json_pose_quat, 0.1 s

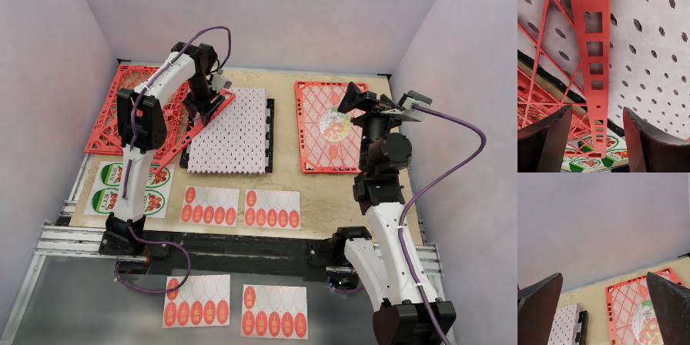R 307 -298 366, 96 -12 27, -2 -94 -34, 89. L 427 164 79, 3 -6 -100, -58 -81 3, 54. Camera -180 -47 867, 46 0 -89, 5 -100 2
{"right": {"position": [0.307, -0.298, 0.366], "rotation": [0.094, -0.586, 0.144, -0.792], "gripper": 0.089}, "left": {"position": [0.427, 0.164, 0.079], "rotation": [0.023, 0.952, -0.304, 0.025], "gripper": 0.054}}

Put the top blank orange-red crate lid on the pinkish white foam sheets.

{"right": {"position": [0.307, -0.298, 0.367]}, "left": {"position": [0.424, 0.165, 0.066], "rotation": [0.023, 0.954, -0.299, 0.017]}}
